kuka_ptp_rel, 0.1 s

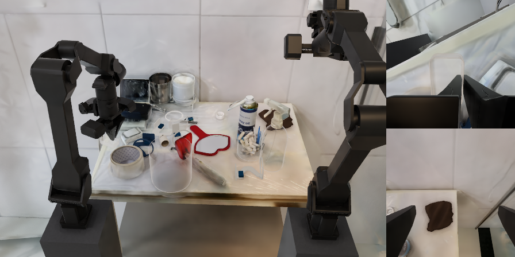R joints 0 71 75 -44 -1 -1, 358 -299 292, 77 1 -63, 1 -100 0, 86. L joints -6 98 62 -55 0 -71, 282 270 44, -1 1 -100, 90 -43 -2, 1. Camera -610 -26 741, 80 5 -59, 6 -100 0

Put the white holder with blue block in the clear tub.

L: PTP_REL {A1 -0.04, A2 -0.53, A3 0.87, A4 -1.36, A5 -0.02, A6 -0.02}
L: GRIP(0.0)
